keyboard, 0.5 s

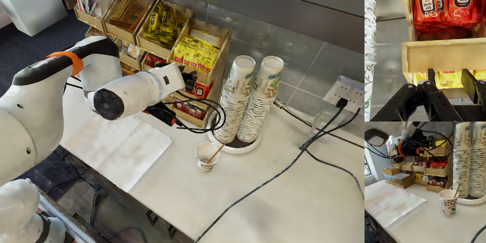R 18 515 554, 50 43 75, -82 -4 57, 43. Camera 836, 0 82 57, 100 0 0

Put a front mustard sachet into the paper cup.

> r1
